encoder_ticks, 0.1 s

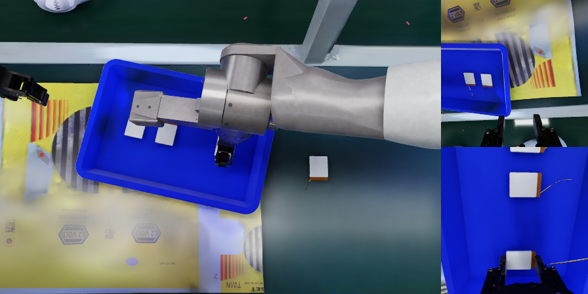R joints 87 19 -112 -98 85 66 -3, 333 -15 38, 1 3 -100, 98 -20 0, 41. L joints -110 68 114 -102 20 -68 -51, 369 267 180, 0 -21 -98, 21 96 -21, 41. Camera 153 -5 854, 21 0 -98, 1 -100 0
3033,2260,776,935,3019,2797,2014,41,798,2817,3345,884,2280,1278,1473,41

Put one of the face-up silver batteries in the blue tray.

3026,2242,749,957,3038,2780,1995,30,800,2815,3344,883,2281,1279,1472,40
